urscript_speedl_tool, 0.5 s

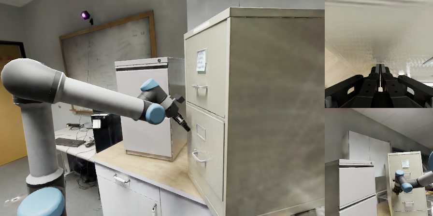R 105 293 831, 60 79 14, 22 0 -97, 1. Camera 613, -1 22 98, 100 6 0

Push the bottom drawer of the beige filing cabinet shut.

speedl(in_tool([0.007, 0.000, 0.004, 0.00, 0.00, 0.00]), a=5)
rq_move(254)
